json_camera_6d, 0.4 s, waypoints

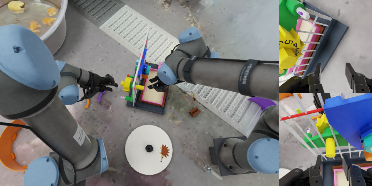R 58 -44 823, -75 24 62, 22 -79 57, 36. L -144 -31 918, 66 23 72, -71 49 50, 42. Camera 973, 3 -34 -94
{"right": {"position": [0.058, -0.044, 0.823], "rotation": [-0.625, -0.563, -0.541, 0.219, -0.791, 0.571], "gripper": 0.036}, "left": {"position": [-0.144, -0.031, 0.918], "rotation": [0.240, 0.839, -0.488, -0.713, 0.494, 0.498], "gripper": 0.042}}

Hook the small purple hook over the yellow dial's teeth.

{"right": {"position": [0.058, -0.044, 0.823], "rotation": [-0.624, -0.563, -0.541, 0.219, -0.791, 0.571], "gripper": 0.036}, "left": {"position": [-0.191, -0.013, 0.965], "rotation": [0.009, 0.928, -0.372, -0.971, 0.097, 0.217], "gripper": 0.041}}
